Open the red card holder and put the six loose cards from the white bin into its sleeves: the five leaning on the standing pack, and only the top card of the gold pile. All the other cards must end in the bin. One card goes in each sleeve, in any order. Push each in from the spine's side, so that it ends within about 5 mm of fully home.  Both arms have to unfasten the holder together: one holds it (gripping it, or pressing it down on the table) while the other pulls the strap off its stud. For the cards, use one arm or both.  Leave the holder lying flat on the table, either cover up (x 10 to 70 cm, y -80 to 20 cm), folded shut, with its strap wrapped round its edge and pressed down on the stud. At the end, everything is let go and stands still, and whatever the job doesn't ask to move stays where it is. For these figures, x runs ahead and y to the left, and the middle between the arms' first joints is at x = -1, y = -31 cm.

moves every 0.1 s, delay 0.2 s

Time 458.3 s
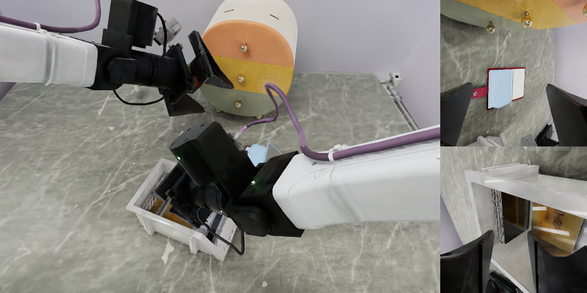C548 R479613318452567557565571472044 L501592366572548549561422486091

L500504499
L500504499
L500504499
L500503499
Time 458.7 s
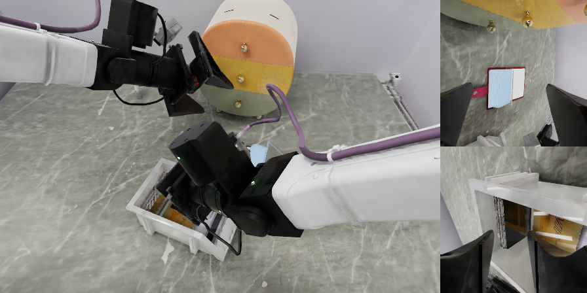C548 R480612319453566559564571471044 L501592366572548549561422486091

L500503499
L500503500
L500502500
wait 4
R500501499
R500502499
R500503499
R500504499499499499500
R500505499
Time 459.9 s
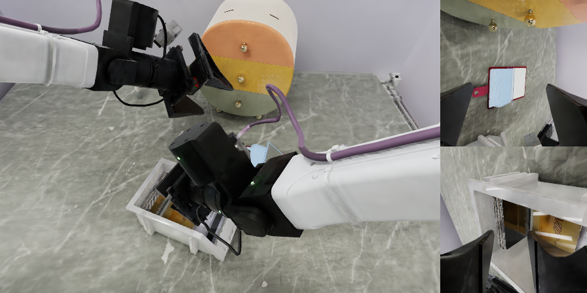C548 R480613319453566559564571471044 L501593366572549549562422487091

R500505499
R500503499
hold
hold
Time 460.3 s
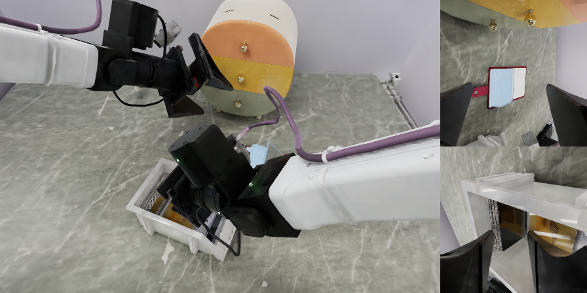C548 R480614319454567558565570470044 L501593366572549549562422487091

hold
R500500499500499500487
R500500500500499500487
R500500500500499500491
